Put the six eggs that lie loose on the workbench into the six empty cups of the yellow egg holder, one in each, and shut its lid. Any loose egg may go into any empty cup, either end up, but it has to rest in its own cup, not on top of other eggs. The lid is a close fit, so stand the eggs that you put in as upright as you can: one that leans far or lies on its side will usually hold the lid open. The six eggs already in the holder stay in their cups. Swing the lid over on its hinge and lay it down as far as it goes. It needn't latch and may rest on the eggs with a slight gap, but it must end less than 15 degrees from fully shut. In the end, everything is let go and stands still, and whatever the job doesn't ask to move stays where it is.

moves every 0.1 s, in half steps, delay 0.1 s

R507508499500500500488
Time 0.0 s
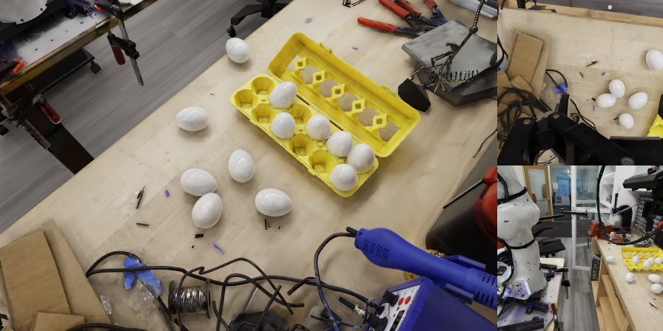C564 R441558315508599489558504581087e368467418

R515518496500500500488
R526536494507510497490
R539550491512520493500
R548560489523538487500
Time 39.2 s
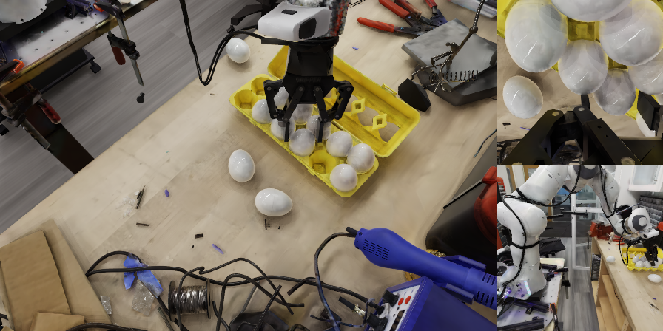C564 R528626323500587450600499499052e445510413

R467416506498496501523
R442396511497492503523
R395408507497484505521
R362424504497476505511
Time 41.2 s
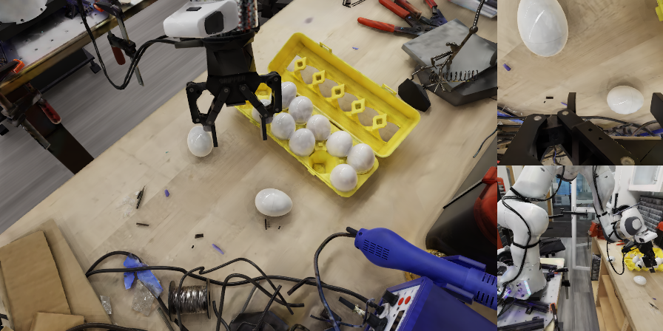C564 R501621317509583445599500516075e436496416

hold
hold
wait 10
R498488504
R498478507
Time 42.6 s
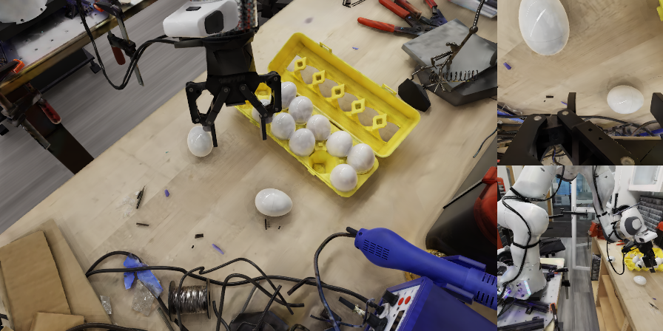C564 R501621317509583445599500517075e436496416

R491460515
R483446524
R454442542503498500500
R427442559504496502500
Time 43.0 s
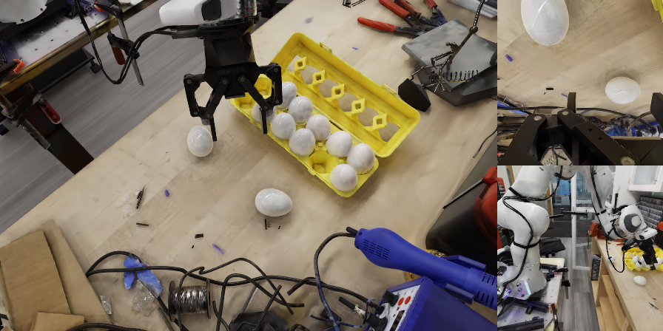C564 R501615318510582443598499517075e433493419

R404476572505494503500
R395510577507492502500
R414544562507494499500
R436560541505496496500
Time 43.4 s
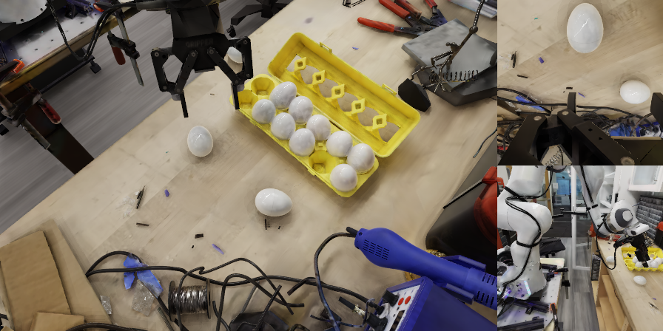C564 R488612326511582444598502522075e426487425

R465552518
R487540500
R502526490
R510516487
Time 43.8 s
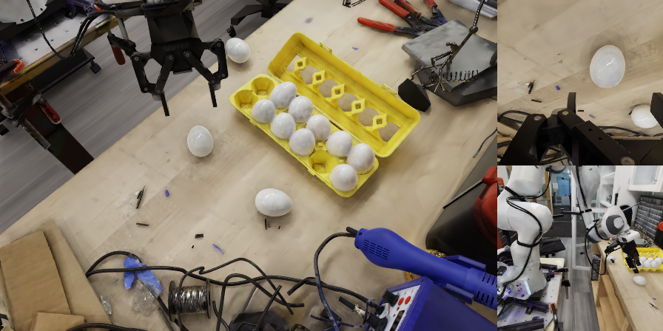C564 R481619332512584447597501524075e427488427

R511510486
R513506487
R514506489
R514504489
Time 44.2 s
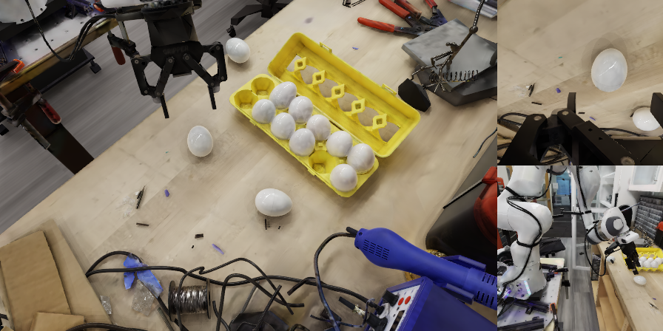C564 R481620331513583446597500523075e428489427

R512502490
R508502494
R505500496
hold
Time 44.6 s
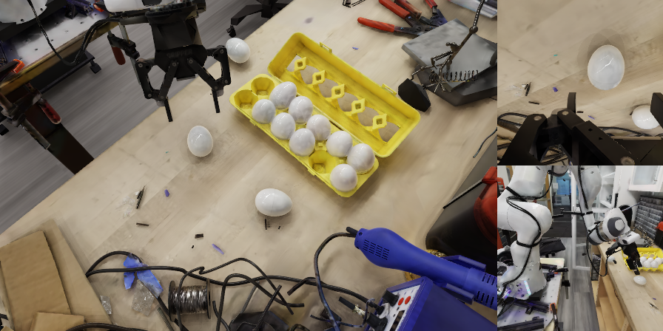C564 R482621330513583446597500522075e430490427

hold
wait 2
R499508498
R499518496
R501536489
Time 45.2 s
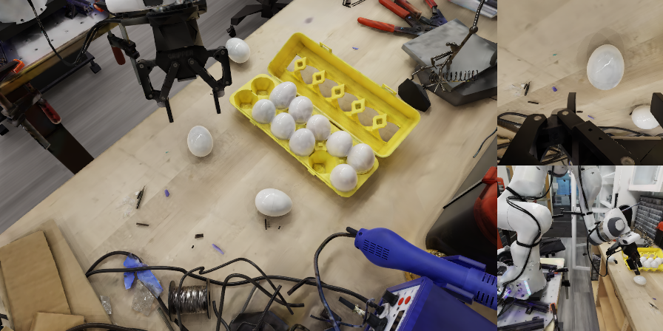C564 R482621330513583446597500523075e431491426

R502548480
R502552478
R504552476
R506544479
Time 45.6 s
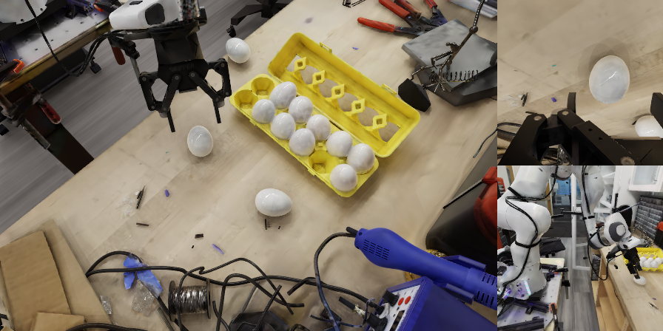C564 R482627328513584447597500523075e434495424

R509536482
R509528485
R507524487
R506518488
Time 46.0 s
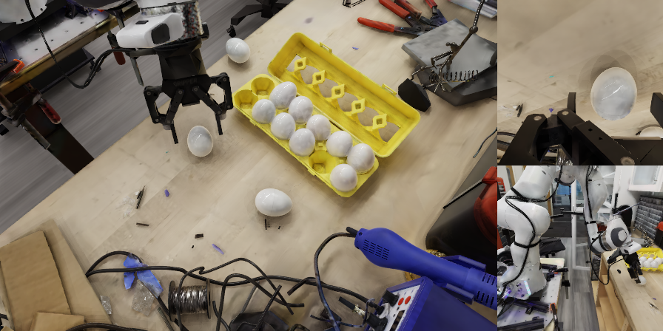C564 R483633326513583446597500523075e439500422

R504516489
R504510492
R502508493
R502504496
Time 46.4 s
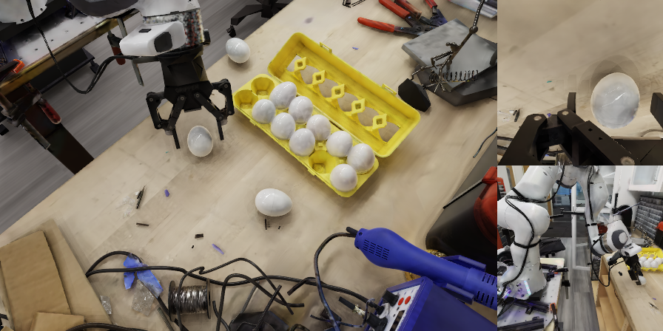C564 R483635325513583446597500523075e440502421

R502502496
R502500496500502500460
R502500496500502500460
R500500497500502500460
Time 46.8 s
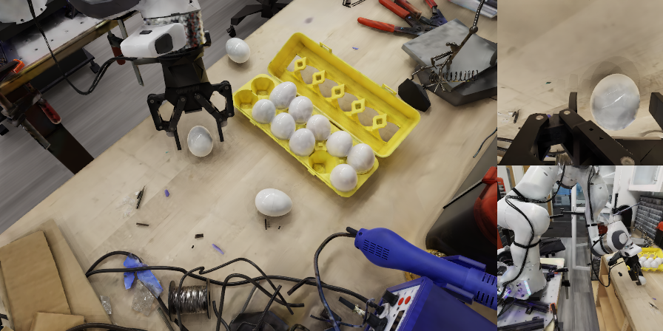C564 R483636325513583446597500523068e441503421

R499500498498500501460
R497500500498498501460
R497500500500498503460
R497488503500498503460
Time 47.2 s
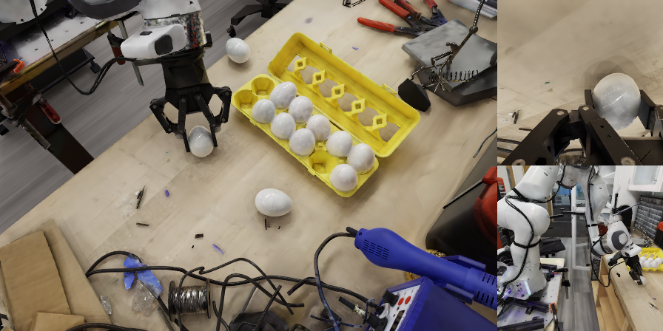C564 R483636325513583446598499522046e441503421

R499476506500498503460
R502456512501494504490
R504438517501490507490
R506426526504474517490
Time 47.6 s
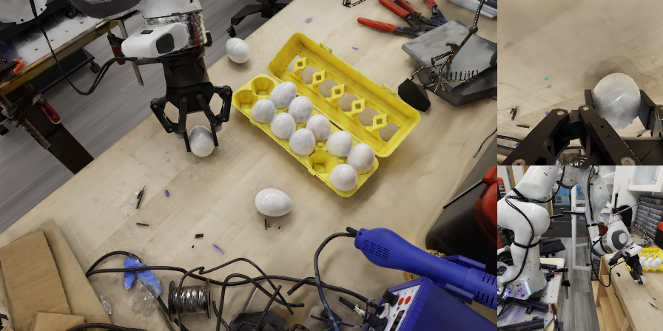C564 R484634324513583445597501524046e440502421

R505422535506458526490
R504428540508442535490
R503432539509432539490
R503442536507426541490
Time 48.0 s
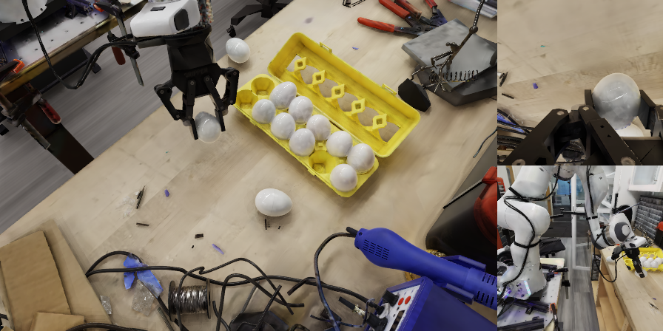C564 R488626328513585449586516549046e432492418

R506448533506424539490
R508452529503422539490
R510458528502422537490
R510462525498422535490
